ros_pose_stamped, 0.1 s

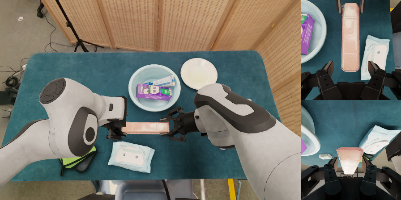R 386 -74 162, -4 76 -64, -100 -5 0, 48. L 379 83 210, 2 -34 -94, -100 -5 0, 68. Camera 226 -29 856, 37 2 -93, 5 -100 0
right_pose: {position: {x: 0.3864, y: -0.0743, z: 0.1624}, orientation: {x: -0.659, y: 0.623, z: 0.305, w: 0.292}}
right_gripper: {position: 0.0478}
left_pose: {position: {x: 0.3791, y: 0.0826, z: 0.2104}, orientation: {x: 0.714, y: -0.679, z: 0.124, w: 0.117}}
left_gripper: {position: 0.0677}

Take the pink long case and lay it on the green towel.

right_pose: {position: {x: 0.3862, y: -0.0745, z: 0.1623}, orientation: {x: -0.659, y: 0.623, z: 0.305, w: 0.292}}
right_gripper: {position: 0.0079}
left_pose: {position: {x: 0.3795, y: 0.0757, z: 0.2059}, orientation: {x: 0.714, y: -0.679, z: 0.124, w: 0.119}}
left_gripper: {position: 0.0679}
